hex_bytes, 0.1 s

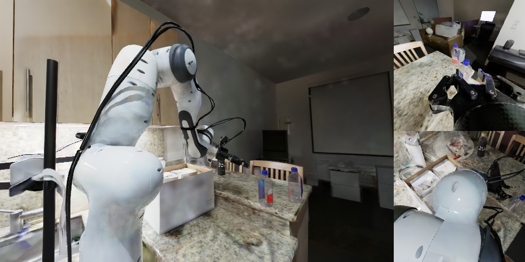R 261 171 778, 90 42 -10, -12 0 -99, 61. Camera 502, 0 -3 100, 100 4 0

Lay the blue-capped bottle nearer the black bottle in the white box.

7FD8018188008008004E0
